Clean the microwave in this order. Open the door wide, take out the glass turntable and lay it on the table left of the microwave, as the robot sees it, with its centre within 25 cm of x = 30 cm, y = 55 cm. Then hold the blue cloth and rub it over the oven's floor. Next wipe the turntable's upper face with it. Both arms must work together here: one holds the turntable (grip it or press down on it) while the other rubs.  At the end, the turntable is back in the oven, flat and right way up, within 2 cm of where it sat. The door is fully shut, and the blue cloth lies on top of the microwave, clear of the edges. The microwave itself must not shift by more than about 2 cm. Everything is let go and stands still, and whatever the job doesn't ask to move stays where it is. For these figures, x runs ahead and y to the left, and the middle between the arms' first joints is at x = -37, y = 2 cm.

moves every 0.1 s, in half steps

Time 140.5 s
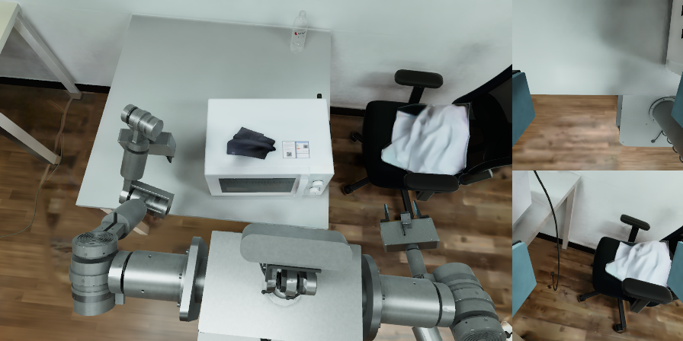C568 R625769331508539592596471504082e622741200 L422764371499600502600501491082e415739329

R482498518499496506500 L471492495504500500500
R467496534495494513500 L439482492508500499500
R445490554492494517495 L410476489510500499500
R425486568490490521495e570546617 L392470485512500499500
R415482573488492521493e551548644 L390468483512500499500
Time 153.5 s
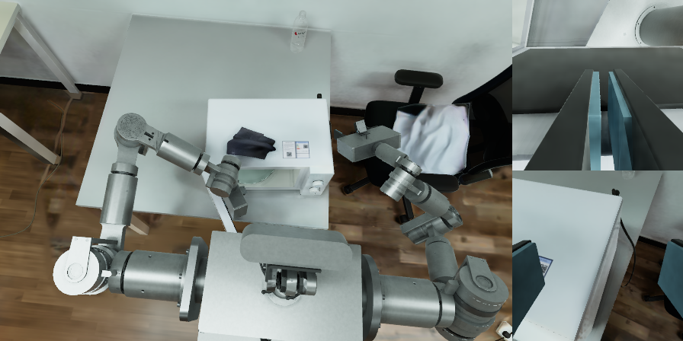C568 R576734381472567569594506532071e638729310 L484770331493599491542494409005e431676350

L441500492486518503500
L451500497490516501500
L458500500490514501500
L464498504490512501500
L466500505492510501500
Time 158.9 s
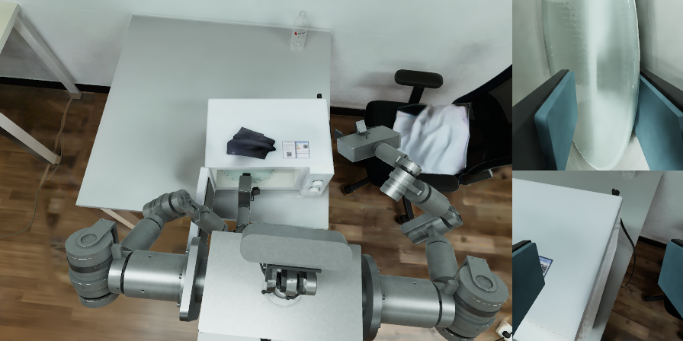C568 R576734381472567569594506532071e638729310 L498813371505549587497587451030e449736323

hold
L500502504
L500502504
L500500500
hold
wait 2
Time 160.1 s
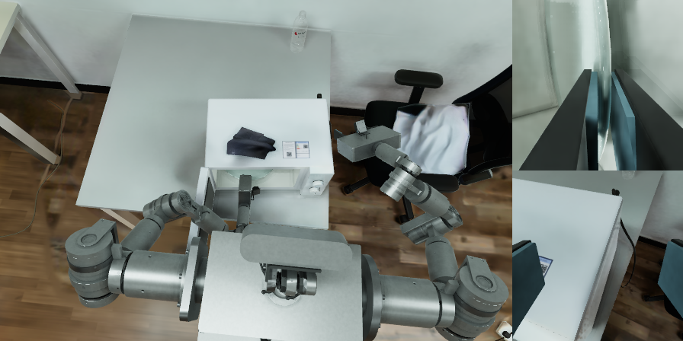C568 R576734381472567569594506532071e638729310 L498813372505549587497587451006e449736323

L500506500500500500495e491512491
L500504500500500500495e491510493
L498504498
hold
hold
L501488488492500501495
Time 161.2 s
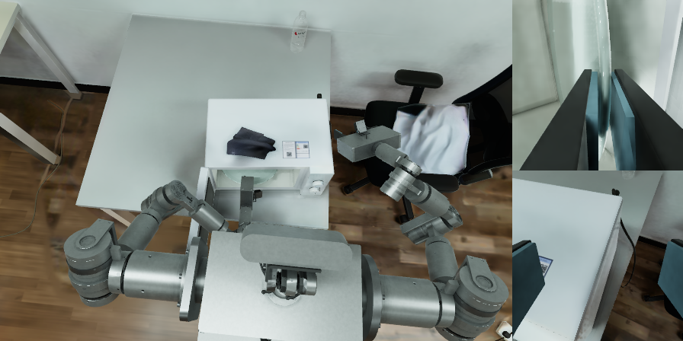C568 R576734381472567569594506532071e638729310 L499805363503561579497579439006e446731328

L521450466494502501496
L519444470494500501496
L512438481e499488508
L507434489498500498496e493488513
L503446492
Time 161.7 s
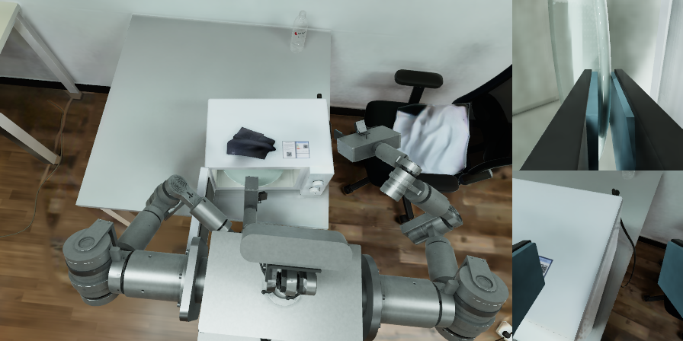C568 R576734381472567569594506532071e638729310 L502790356503565576496576436006e447727331

L502454496498502500496
L500474500
L500492502
hold
hold
L504500500490500499496
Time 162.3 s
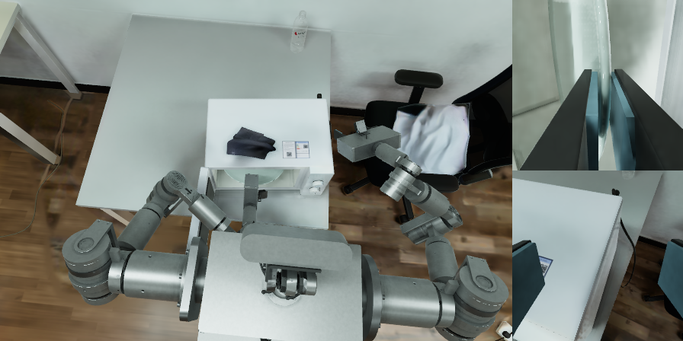C568 R576734381472567569594506532071e638729310 L503785356504567575496575434006e446725333

L506502499480502500496
L508496495472504499496
L509490491466504499496
L507462471462504500496
L507438449458504500496
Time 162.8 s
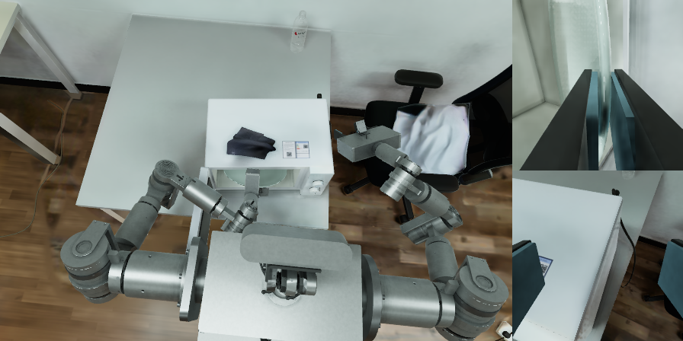C568 R576734381472567569594506532071e638729310 L503782352504585553494553416006e442719338

L505416431456506502496
L500404422454508505496
L496392426460512504496
L491386437468512503496e514416523
L489380449476512502496e508402523
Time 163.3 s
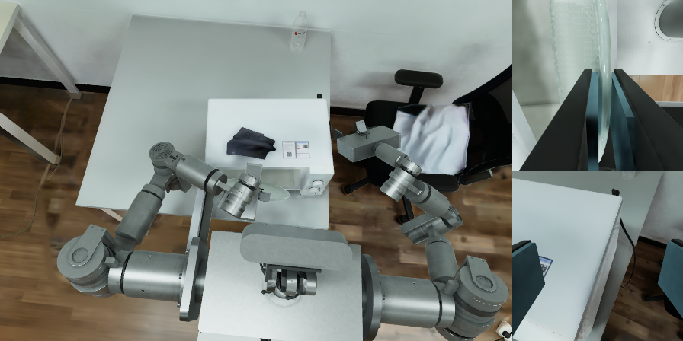C568 R576734381472567569594506532071e638729310 L502756332503599516484516403006e445703344

L484372463482510502496
L471376473486508501496
L462376482492508501496e475392515
L450380499498506500496e455382513
L437384512
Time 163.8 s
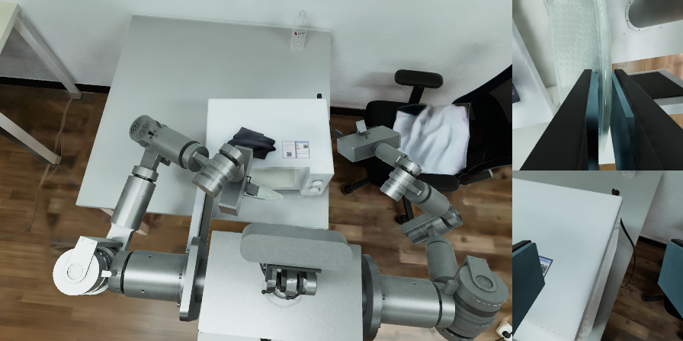C568 R576734381472567569594506532071e638729310 L491720325502600504475504403006e439674348

L427404530506500499496
L420420546510500499496
L410442560514500499496e402460502
L401458570516498494496e387480499
L393484577517496494496
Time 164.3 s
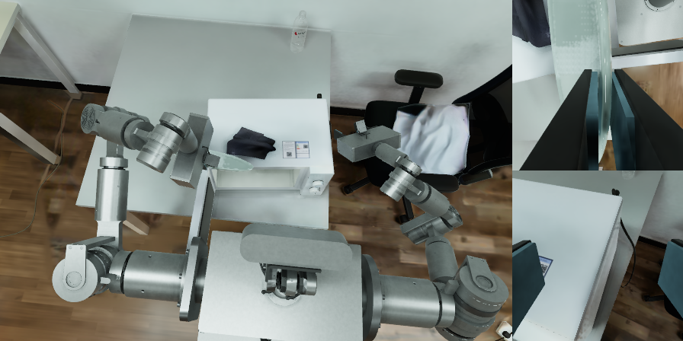C568 R576734381472567569594506532071e638729310 L467703341504599516476516404006e415665348

L397510577518496496496
L399530575516496496496
L399544575516496494496
L404558568514494497496
L402564566514492497496
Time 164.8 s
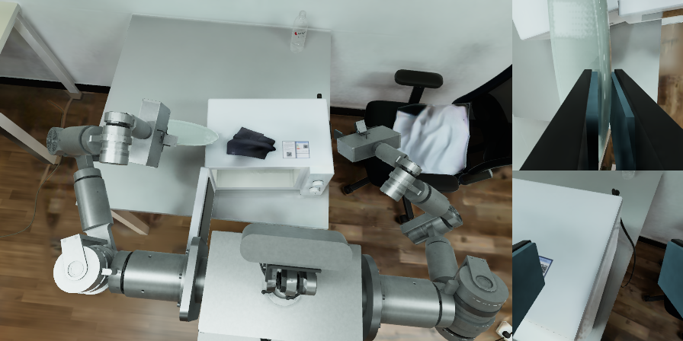C568 R576734381472567569594506532071e638729310 L440713361506595532479532408006e388684343

L409576558512494497496e399590440
L417588553514494497496e408590427
L428604544512494497496
L441618536512494497496
L453628529514494499496
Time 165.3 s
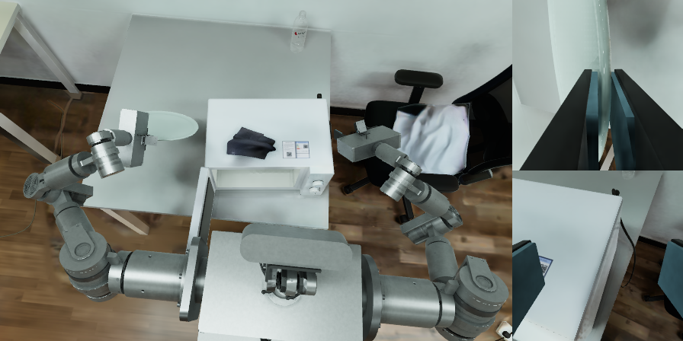C568 R576734381472567569594506532071e638729310 L421739375508588546485547413006e367708322

L458634520512494499496
L467638507512496499496
L470638503516496498496
L473640495516496498496
L473642491516494498496
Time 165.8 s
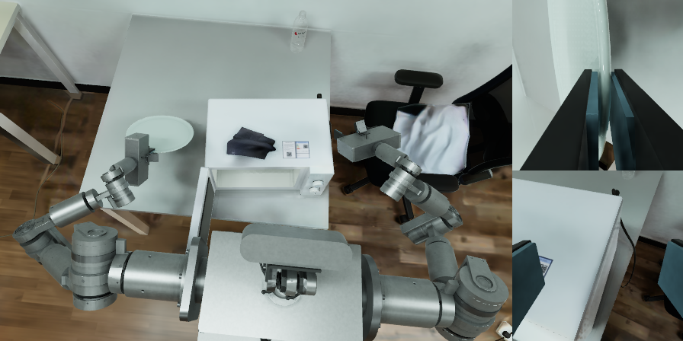C568 R576734381472567569594506532071e638729310 L413773380508578563490563423006e359724296

L477642488516496498496
L474642485516496498496e513542430
L480626484514496499496e522542441
L480610484512496501496
L491582489508498499496
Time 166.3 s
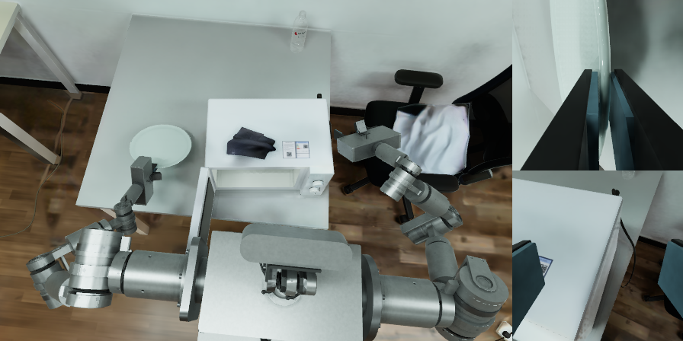C568 R576734381472567569594506532071e638729310 L408802379507566575492575434006e363735279

L499564488
L500546496
L498542496
L498538496
L499540494
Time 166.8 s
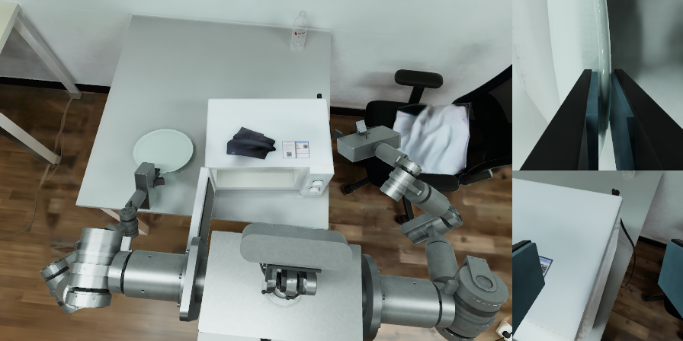C568 R576734381472567569594506532071e638729310 L408815379508565576493576436006e370742275

L501538494
L501540492
L501538494
L500536496
L500520498500500502514e508506503
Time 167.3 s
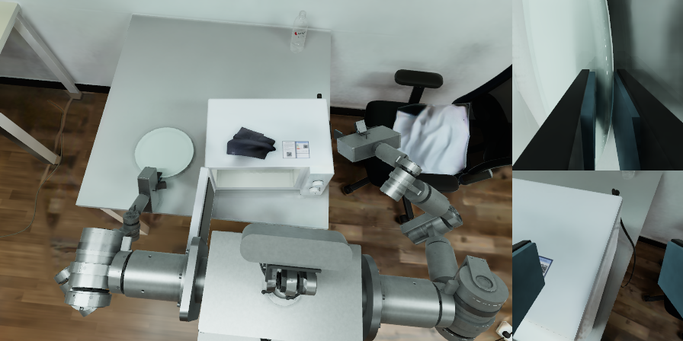C568 R576734381472567569594506532071e638729310 L408824377508565576494576436011e376747273

L500504500500500500509
L500496502500500500511
L501492506500500500506
L503494506500502500508
L500496504500500500506
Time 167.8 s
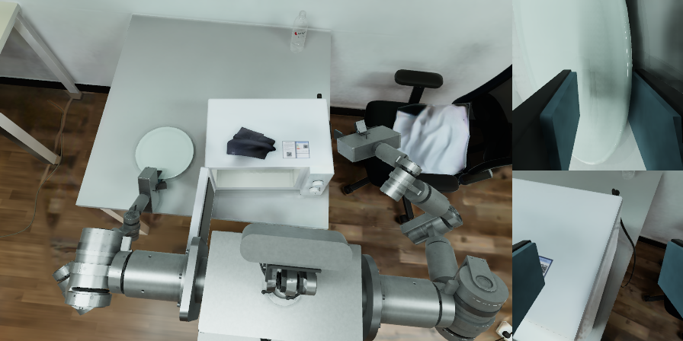C568 R576734381472567569594506532071e638729310 L408824378507565576494576435029e375746274

hold
hold
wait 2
L501498486
L497496472
L496482462
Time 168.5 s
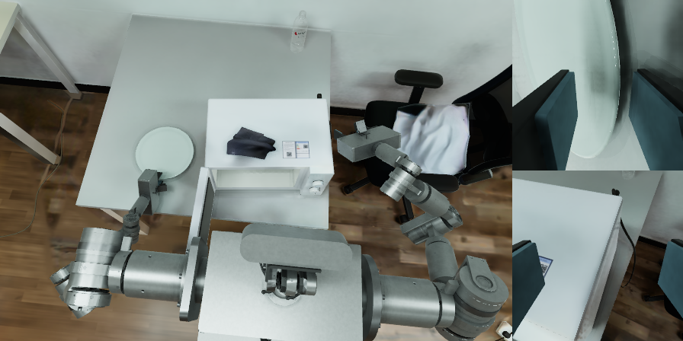C568 R576734381472567569594506532071e638729310 L408822374508565576494576435030e373745273

L496466458
L512452481496500496500
L528442503493500493500
L546420521489502489500
L553402531484502486500
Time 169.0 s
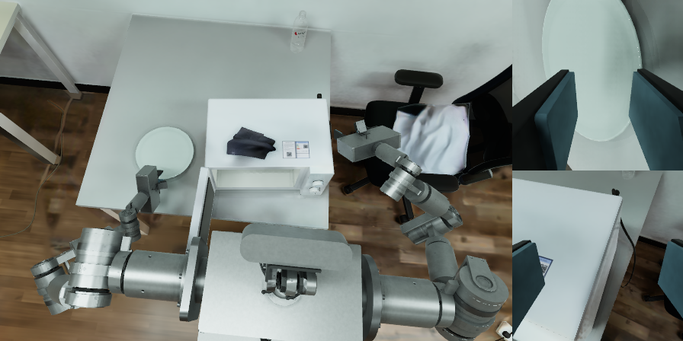C568 R576734381472567569594506532071e638729310 L415806373511570570499571429030e364736278

L560390534484504482509
L556384536482506482509e472436597
L556380538482508480511e480430599
L550378541482508482508
L550376539482508480511
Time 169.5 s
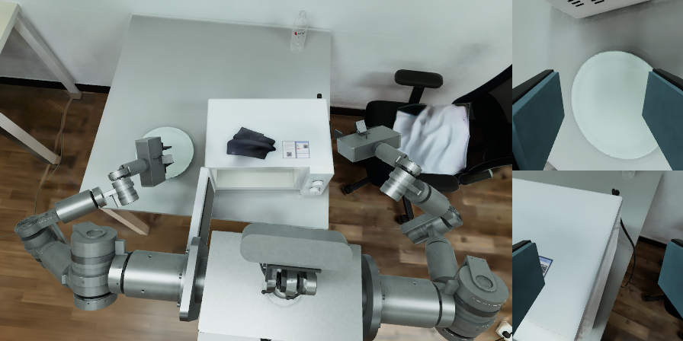C568 R576734381472567569594506532071e638729310 L429776381528579554506554416049e360720302

L552374537482510478509
L557386530482510478511
L563398526482510480508
L586424515480514480510
L607452503475518476508
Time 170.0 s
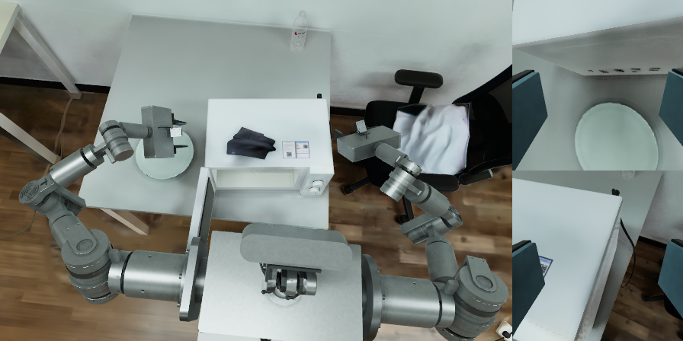C568 R576734381472567569594506532071e638729310 L448752386550580532505534406069e367709322

L622466496473520477505e564478572
L628472493473520477500e572480571
L628476489474520479500
L629478485472520479500
L611480487476518480500
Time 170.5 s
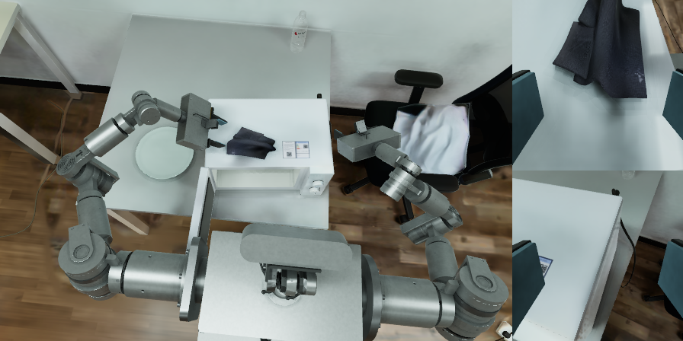C568 R576734381472567569594506532071e638729310 L482746383570572501492509401072e387706338

L599482488480514482500
L575486488485512487500
L553490491489508491500
L526494495493504495500
L506500497
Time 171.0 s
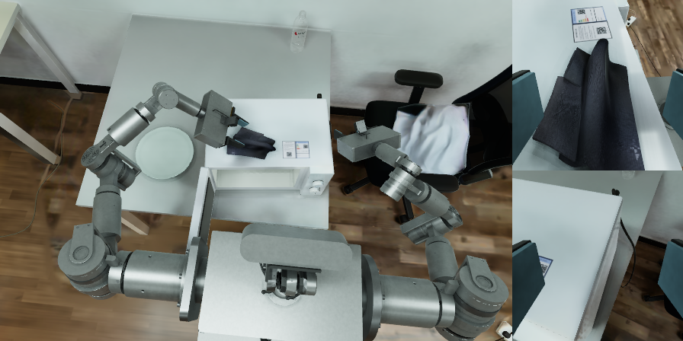C568 R576734381472567569594506532071e638729310 L496743381575565487485499401072e400707344

hold
hold
hold
L516518498500498500484
L530534495502496500484
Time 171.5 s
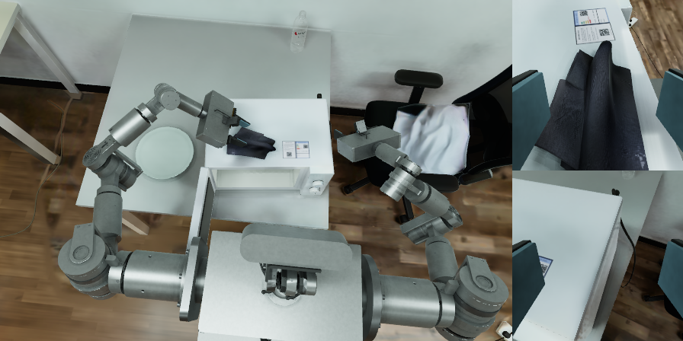C568 R576734381472567569594506532071e638729310 L498745381576564489486499401061e401708344

L527548493500496500483
L519556494498498500488
L510548495498500500494
L502540498
L500522500500500502460
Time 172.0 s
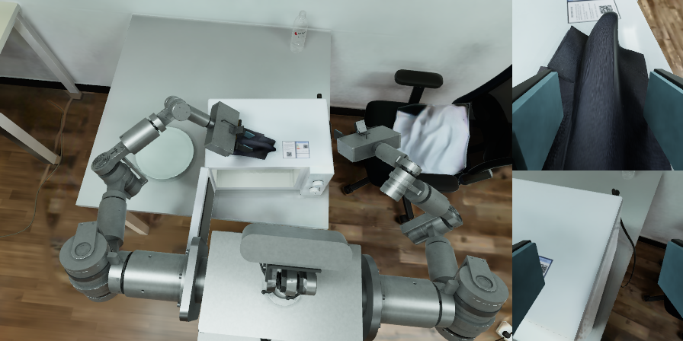C568 R576734381472567569594506532071e638729310 L502756380576564489487499401048e404714342

L502504498500500502460
L502500498500500500467
L498504498500500500477
L498502500500500500477
L500502500498500500477
